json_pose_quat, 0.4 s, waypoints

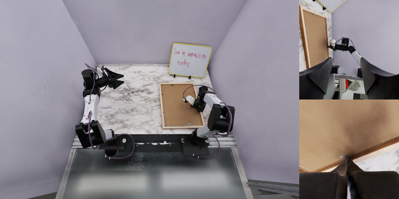R 235 -371 30, 9 3 -100, 87 -49 7, 0. L 328 214 326, 61 -78 -12, 2 -13 99, 59. Camera -187 38 959, 49 -1 -87, 0 -100 1
{"right": {"position": [0.235, -0.371, 0.030], "rotation": [0.011, 0.861, 0.507, 0.047], "gripper": 0.000}, "left": {"position": [0.328, 0.214, 0.326], "rotation": [0.621, 0.715, 0.219, 0.237], "gripper": 0.059}}

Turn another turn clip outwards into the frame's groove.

{"right": {"position": [0.222, -0.367, 0.026], "rotation": [-0.011, 0.881, 0.472, 0.025]}, "left": {"rotation": [0.621, 0.714, 0.219, 0.236], "gripper": 0.060}}
